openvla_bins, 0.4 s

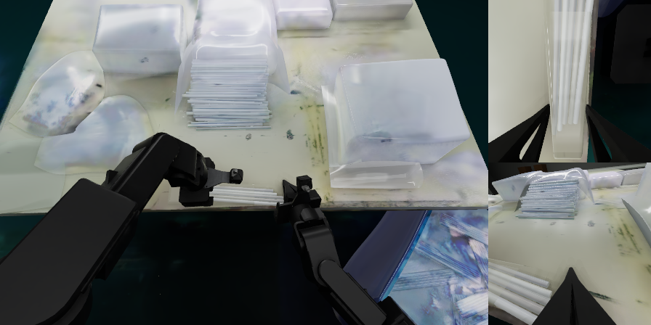R 102 55 705, -24 -63 74, 97 -16 19, 0. L -90 74 688, 18 43 89, 0 90 -43, 55. Camera 1280, 2 -43 -90

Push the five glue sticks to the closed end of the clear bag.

110 129 128 128 128 128 0 127 128 128 128 128 127 120
